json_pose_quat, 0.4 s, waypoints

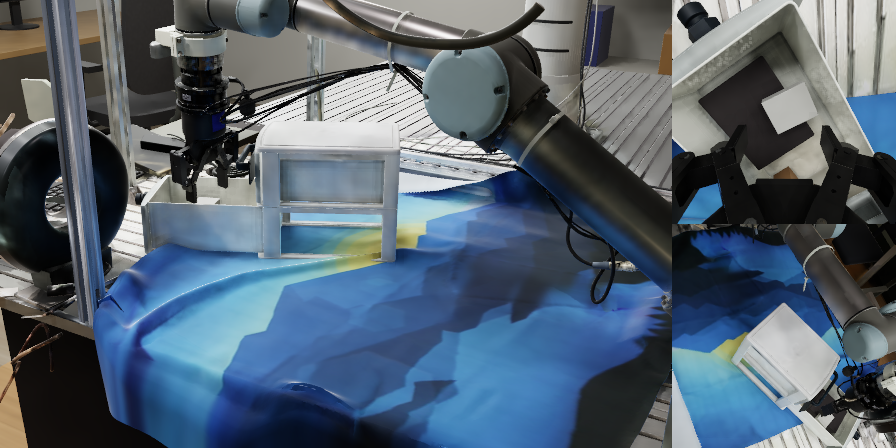R 866 49 90, 8 -11 -99, -14 -99 9, 73. Camera 33 1107 564, 44 -82 -37, -88 -48 1
{"arm": {"position": [0.866, 0.049, 0.090], "rotation": [0.050, 0.995, -0.067, 0.045], "gripper": 0.073}}

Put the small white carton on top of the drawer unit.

{"arm": {"position": [0.876, 0.054, 0.092], "rotation": [0.012, 0.983, -0.170, 0.068], "gripper": 0.072}}
